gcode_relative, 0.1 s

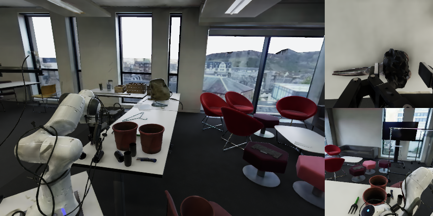R 292 660 22, -2 -3 -100, -70 -71 3, 64. Camera 38 -740 735, 56 78 -28, 82 -57 3

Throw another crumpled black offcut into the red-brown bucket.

G91 G1 X0.0 Y0.0 Z0.3 A0.0 B0.0 C0.0 S24.0
